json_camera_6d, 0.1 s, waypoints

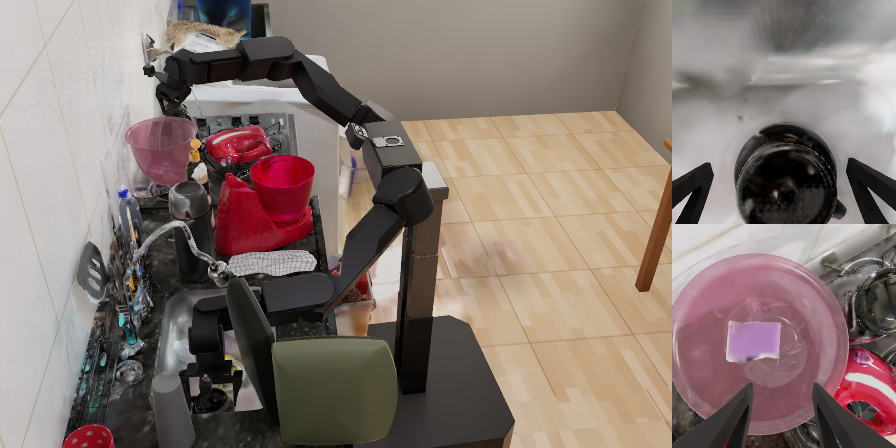R -497 -346 2123, -31 67 67, 40 -55 74, 45. L -286 414 1637, 4 97 24, -99 6 -8, 99. Base. Camera 1317, 0 -83 -56
{"right": {"position": [-0.497, -0.346, 2.123], "rotation": [-0.862, -0.498, 0.095, 0.397, -0.547, 0.737], "gripper": 0.045}, "left": {"position": [-0.286, 0.414, 1.637], "rotation": [0.090, 0.236, -0.968, -0.995, 0.065, -0.077], "gripper": 0.099}, "base": [0.000, 0.000, 0.000]}

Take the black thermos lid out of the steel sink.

{"right": {"position": [-0.497, -0.346, 2.123], "rotation": [-0.862, -0.498, 0.095, 0.397, -0.547, 0.737], "gripper": 0.046}, "left": {"position": [-0.285, 0.418, 1.641], "rotation": [0.092, 0.233, -0.968, -0.995, 0.064, -0.079], "gripper": 0.100}, "base": [0.000, 0.000, 0.000]}
